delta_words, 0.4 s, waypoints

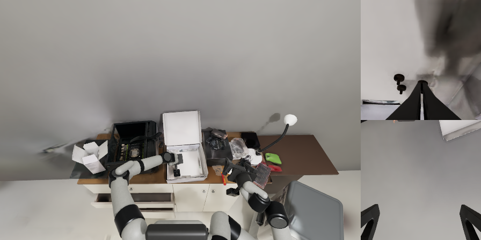R 228 691 351, 0 37 93, -94 -31 12, 89. L -69 1083 572, -4 93 37, -99 1 -13, 2. Camera 1127, -2 75 66, 100 3 0

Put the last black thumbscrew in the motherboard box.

R close 1 L down 3 near 2 tipaway 0 close 2
